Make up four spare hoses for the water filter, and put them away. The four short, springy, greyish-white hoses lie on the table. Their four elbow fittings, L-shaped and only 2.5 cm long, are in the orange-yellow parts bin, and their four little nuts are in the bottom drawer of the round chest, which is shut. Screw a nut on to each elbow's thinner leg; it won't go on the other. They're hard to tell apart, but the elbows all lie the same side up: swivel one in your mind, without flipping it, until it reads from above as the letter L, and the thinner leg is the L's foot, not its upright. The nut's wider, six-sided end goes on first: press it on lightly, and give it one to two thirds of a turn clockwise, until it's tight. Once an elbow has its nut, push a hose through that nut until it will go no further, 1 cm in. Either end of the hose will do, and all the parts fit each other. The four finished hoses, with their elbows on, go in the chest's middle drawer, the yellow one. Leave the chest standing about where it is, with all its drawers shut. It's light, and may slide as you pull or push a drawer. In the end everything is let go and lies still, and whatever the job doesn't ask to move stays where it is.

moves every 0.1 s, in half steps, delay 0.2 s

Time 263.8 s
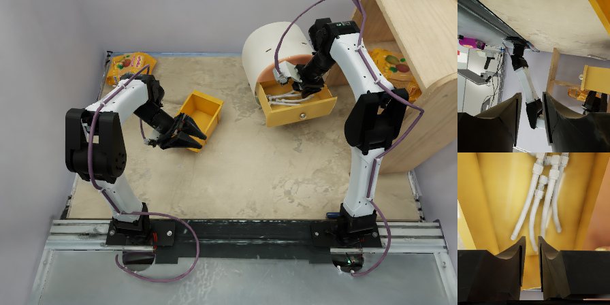C564 R555686395461592501475489596018 L476681348569565468526518595033

R492512508503498507500
R492508508503498507500
R492498508503498507500
R492492508503498507500
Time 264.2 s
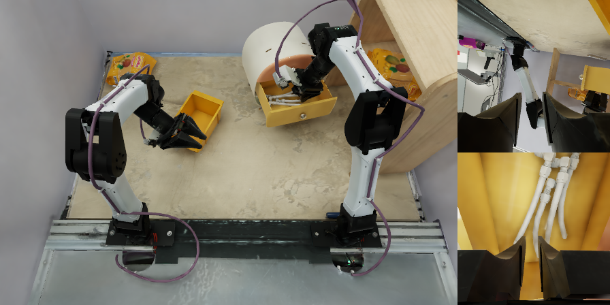C564 R555689395461592499474490596018 L476681348569565468526518595033

R494492507503498507500
R494492507503498507500
R494492507502498506500
R496494506
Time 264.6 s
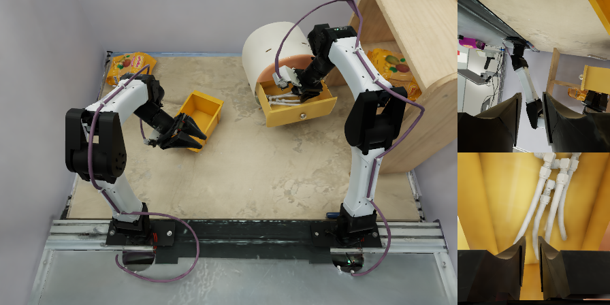C564 R554689395460592499474489596018 L476681348569565468526518595033

R498494505
R499494507
R500496506
R500498504
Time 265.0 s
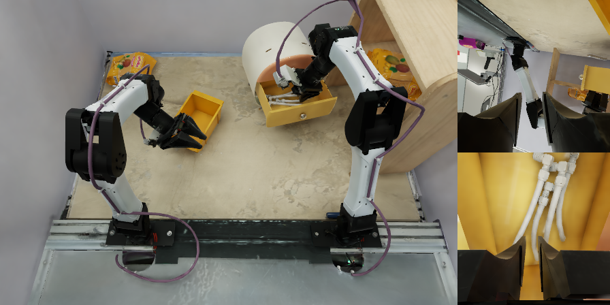C564 R553689396458591499473488596018 L476681348569565468526518595033

hold
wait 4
R502504499500502500495
R503510501502502499495
R503516501
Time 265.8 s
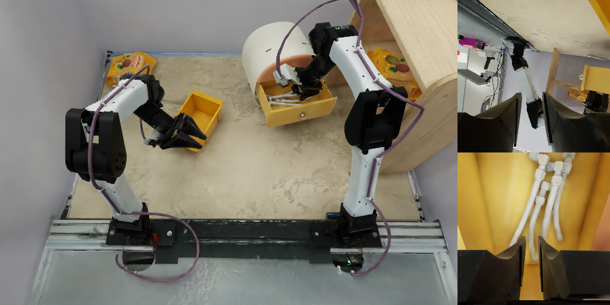C564 R553689396458591500473488595016 L476681348569565468526518595033

R504522498
R506524493497502497500
R506524493
R508524492
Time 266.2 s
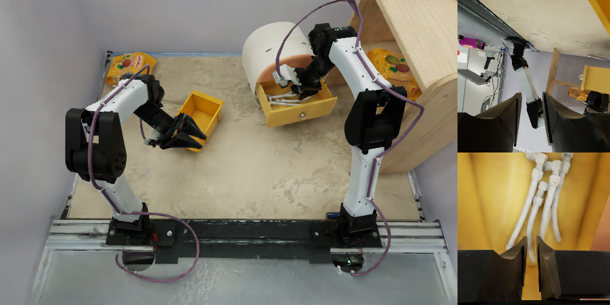C564 R553690397457590501473486595013 L476681348569565468526518595033

R508530492496502495500
R507526491496502495500
R508520492
R507516491
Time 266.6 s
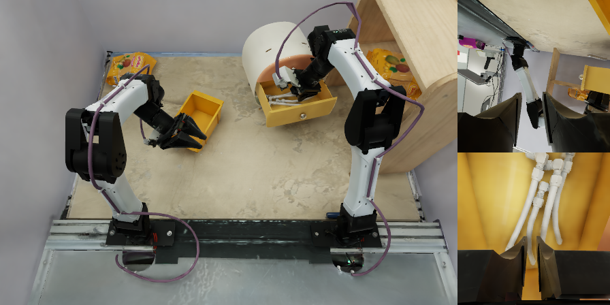C564 R553692398457590501473486595013 L476681348569565468526518595033

R509514490496502495500
R509516490496502495500
R509514490496502495500
R509514490496502495500
R509514490496500495500
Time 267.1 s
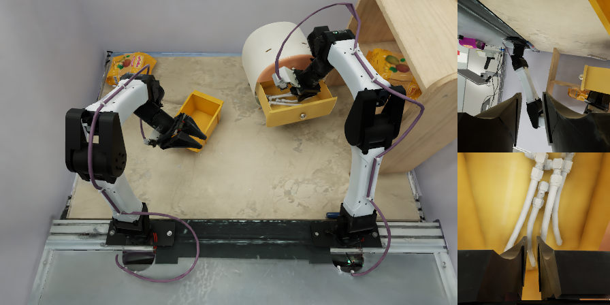C564 R553692398457590501473486595013 L476681348569565468526518595033

R508510492
R506508498
R506506498
R506506498
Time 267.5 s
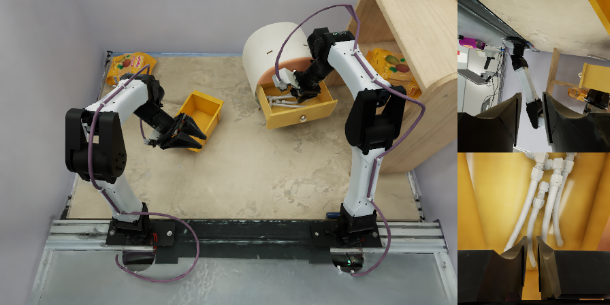C564 R553693397458591501473487595013 L476681348569565468526518595033

R506506498
R504506498
R504506498
R504506498
R504506498
R504506498
R504506498
R504506498
R504504498
R504504500
R503504501
R497498503
R496496506
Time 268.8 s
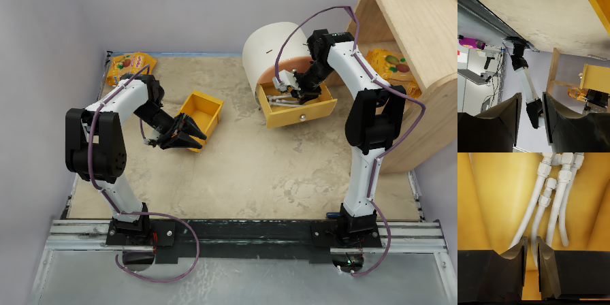C564 R555694396460592500473489596013 L476681348569565468526518595033

R495496504
R491494504503502503500
R486494503
R483494501503504501509
R481494501504504500509
R482494499504506500511
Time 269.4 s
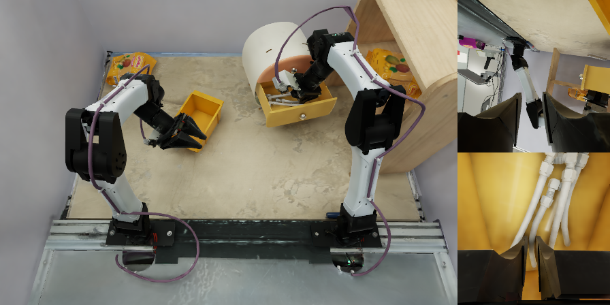C564 R555694396460592500473488596015 L476681348569565468526518595033

R479494496504506500505
R475490497505506502507
R471488499506506504500
R467488499506506504506
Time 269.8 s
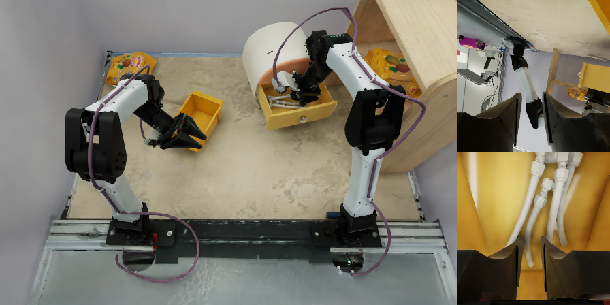C564 R555695396462593502476488596026 L476681348569565468526518595033

R464490496506506504500
R459490495504508505500
R456488494504508505500
R453488496505508507500
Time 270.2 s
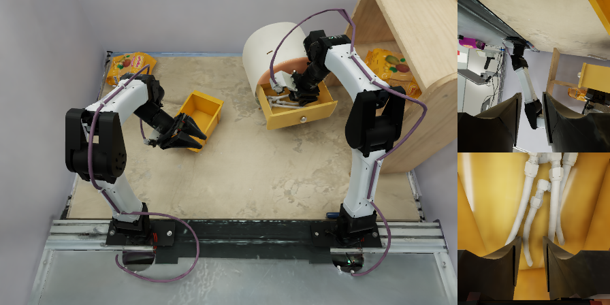C564 R554695397465594505479487597031 L476681348569565468526518595033

R453488496505508507500
R453488496506508508506
R454490498506508508506
R457490496504506509500
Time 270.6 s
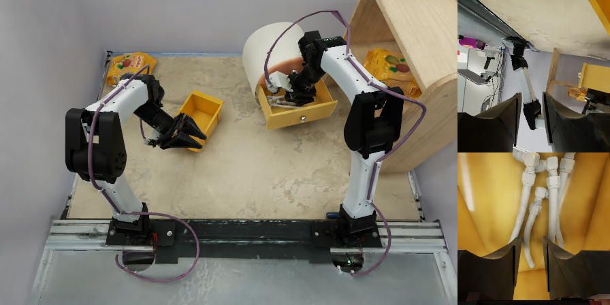C564 R552695397468594508483486597033 L476681348569565468526518595033

R461490494502504510500
R464490496500500511500
R465492495501500513500
R465490495501498513500
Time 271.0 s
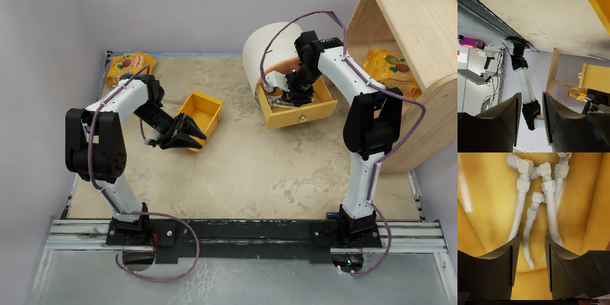C564 R551695397469595510486485598037 L476681348569565468526518595033

R465492495501498513500
R467492494500498511500
R474492495502498510500
R481492495501498508500
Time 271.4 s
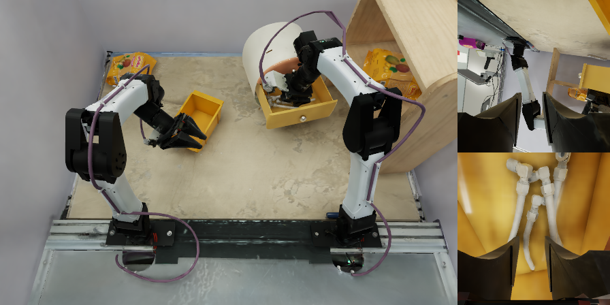C564 R549694397468594511486484598037 L476681348569565468526518595033

R486494497500498506500
R488492498500498506500
R490494498
R497494499
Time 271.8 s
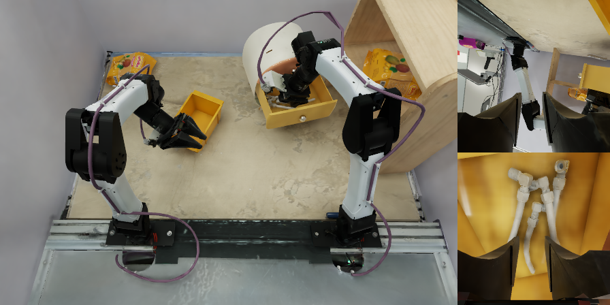C564 R547694396466593511486483598037 L476681348569565468526518595033

R504496498
R504496498
R506496498
R506496500
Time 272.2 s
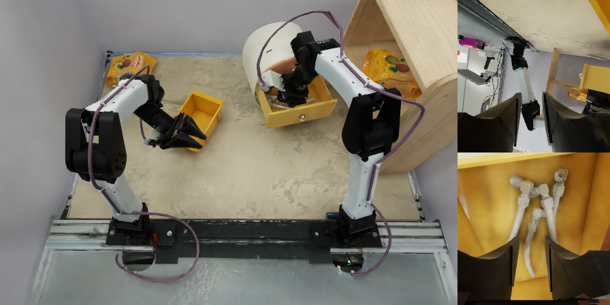C564 R546694396464593511486483598037 L476681348569565468526518595033

R506496498
R506496498
R506496498
R504498498
R504498498
R504500498
R504500498
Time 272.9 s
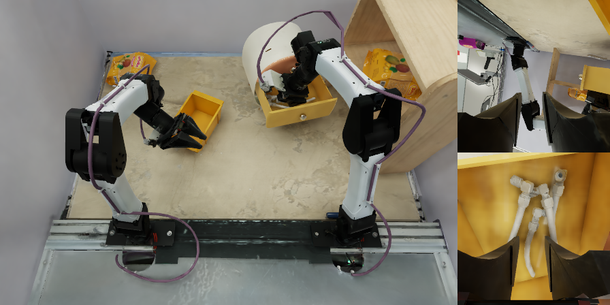C564 R546694396464593511486483597037 L476681348569565468526518595033

R500500500499502498500
R496500502501504497500
R494500502501508497500
R490500502500510496500
R489500500502510495500
R487500501502510495500
R488500503504512494500
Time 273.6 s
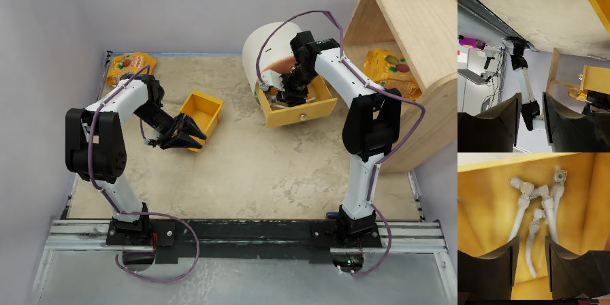C564 R545694396465593511488484598037 L476681348569565468526518595033

R488498507504512494500
R488498507504512494500
R487498510505512496500
R488498512507512495505
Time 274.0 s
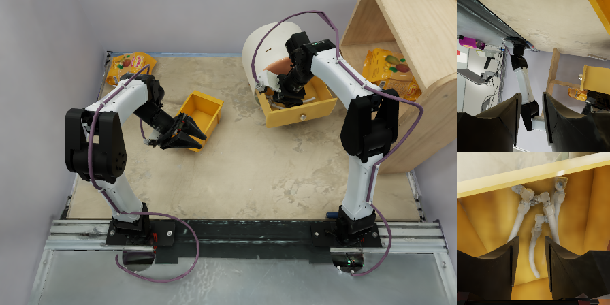C564 R543694395467594512492484598037 L476681348569565468526518595033

R488498514507514495505
R491498515507510495500
R493498514506508498500
R495498513506506498500
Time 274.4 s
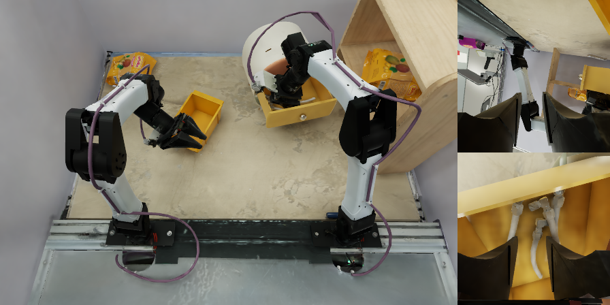C564 R542694394469594514496484599041 L476681348569565468526518595033

R495498515506504500500
R495498515506502500500
R495498515506502500500
R497498514506502498500
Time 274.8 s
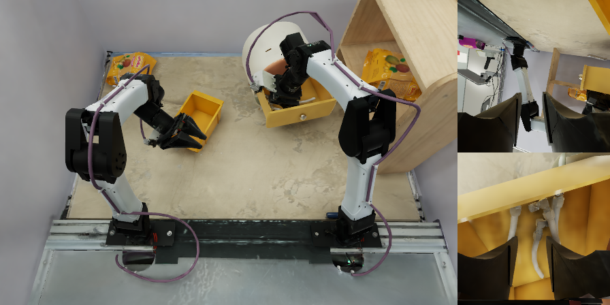C564 R542694394470594514497484599041 L476681348569565468526518595033

R499498513506502498500
R501498513
R502498510
R501500508
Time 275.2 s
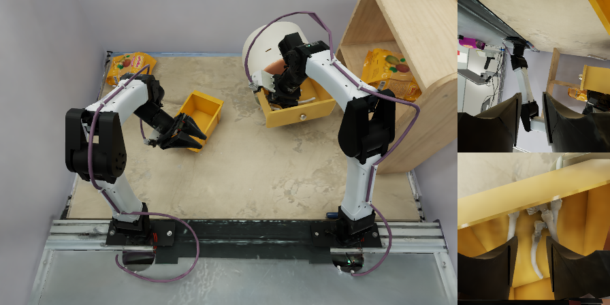C564 R541694395470594516498483598041 L476681348569565468526518595033

R500500504
hold
hold
hold
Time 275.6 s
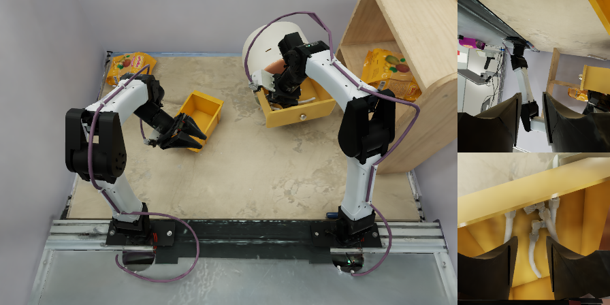C564 R541693396471594517498482598041 L476681348569565468526518595033

R499500503500500500489
R499500503500500500489
R499502503500502500484
R499502503500504500491
R499502503498504501491
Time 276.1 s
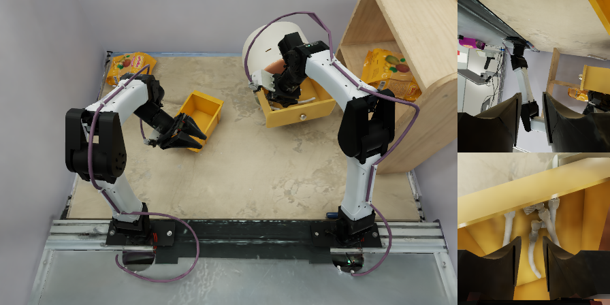C564 R541694396471594517498482598029 L476681348569565468526518595033

R497502503498506501500
R497502503498506501500
R498504501498506501500
hold
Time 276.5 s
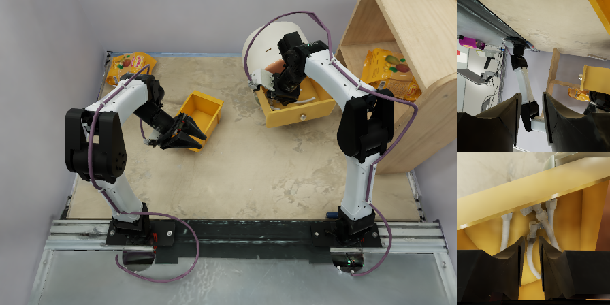C564 R541694397471594517500482598020 L476681348569565468527518595033

hold
hold
hold
R499502498
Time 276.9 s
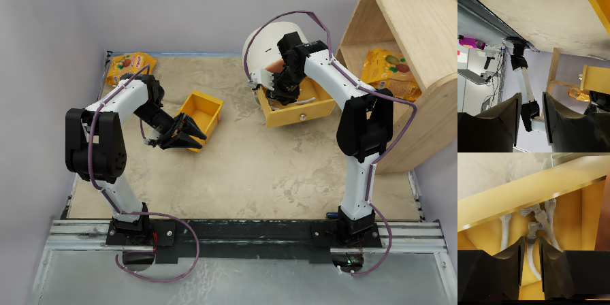C564 R541694397471594517502482598020 L476681348569565468527518595033

hold
R498504496500500500494
R498504496500500500494
R498504496500500500495
R500504496
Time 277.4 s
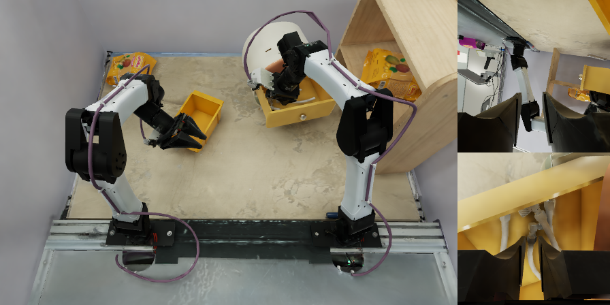C564 R541694397471594518502482598015 L476681348569565468527518595033

R502506495
R502506495
R502506495
R503504492
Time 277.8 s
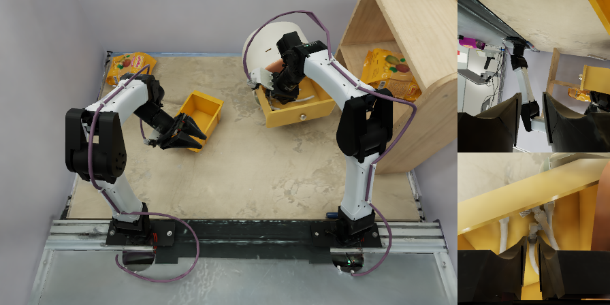C564 R540694397471594519502481598015 L476681348569565468527518595033

R503504492
R503504492
R503504492
R503504492
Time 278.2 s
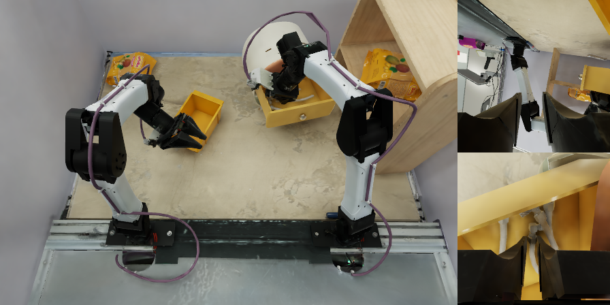C564 R540694398471594519502481598015 L476681348569565468527518595033

R503504492495500498486
R503504492495500498486
R503504492497500497487
R502502495497500499487
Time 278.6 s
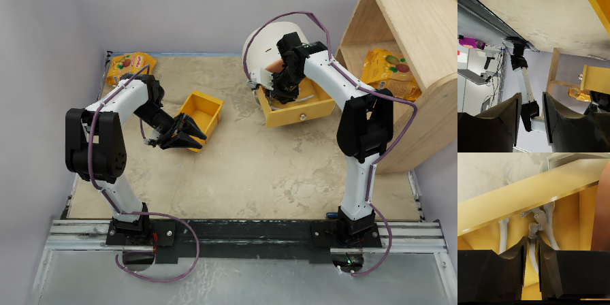C564 R540694398471594519502481598014 L476681348569565468527518595033

R502502495497500499487
R502502495
R500502496
R500502496
R501502497
R501502497
R501502497
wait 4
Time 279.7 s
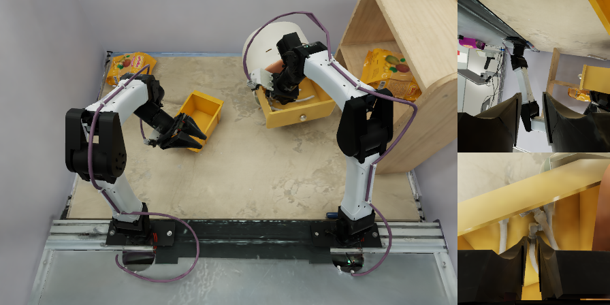C564 R540694397471594518502481598014 L476681348569565468527518595033

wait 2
R501500502
R500498500
hold
R499496498498500501490
R501496497
R500494496
R500494496496500502490
R500494494493498503490
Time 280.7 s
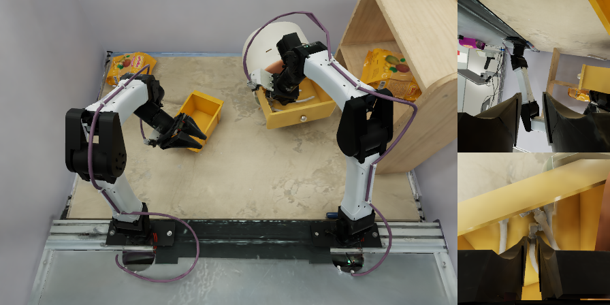C564 R541695396471594517502483598014 L476681348569565468527518595033

R499494492492498506490
R499494492492498506490
R494494492492498508490
R494494490490496508490
